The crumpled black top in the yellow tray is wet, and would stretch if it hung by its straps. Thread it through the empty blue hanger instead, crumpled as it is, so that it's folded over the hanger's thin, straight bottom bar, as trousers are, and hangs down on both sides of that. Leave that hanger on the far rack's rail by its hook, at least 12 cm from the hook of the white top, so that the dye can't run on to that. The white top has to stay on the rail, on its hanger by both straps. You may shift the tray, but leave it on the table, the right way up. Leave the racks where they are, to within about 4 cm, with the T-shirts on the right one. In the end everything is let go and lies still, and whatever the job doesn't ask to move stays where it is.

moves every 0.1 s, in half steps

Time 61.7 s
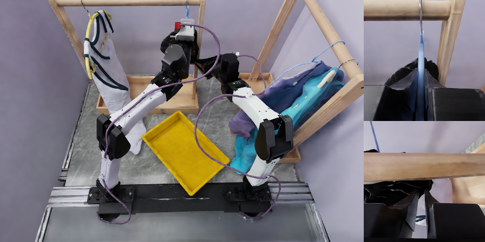C559 R522657424457519588523597490012 L508616420510470595599499490011

R501470504507496502500 L484498499505500504490
R502470503506496501500 L485496497
R501472502506496501500 L486494495
R501474502506498501500 L486496495
R499484498 L486496495
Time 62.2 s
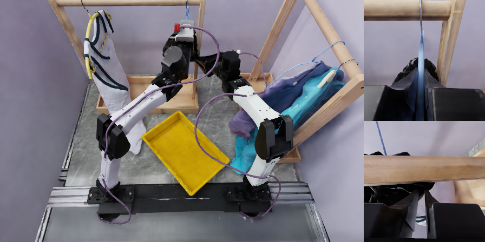C559 R522654425456517588522597492012 L508616420510468594599499489011

R496494498 L486496495
R498498497 L489496496
R499498498 L492496496
L495496496
L498496497
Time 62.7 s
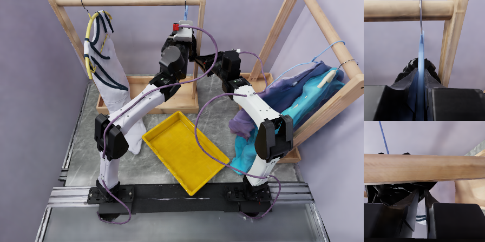C559 R522653425455516588522597493012 L507616420510469594599501489011

L498496497
hold
hold
hold
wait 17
R503500488502502503500 L501498502
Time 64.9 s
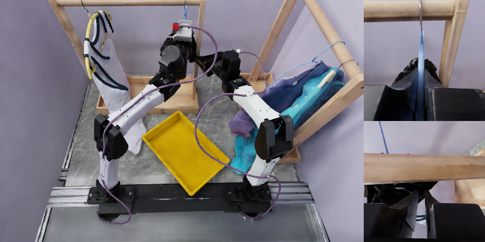C559 R522653425455516588522597493012 L506616420510469595599501490011

R506500475505506506500 L505498504
R508500464506508511500 L506498505
R508492458508512514500 L508498507
R504474462513514517500 L508500507
R502466466515514519500 L510504507
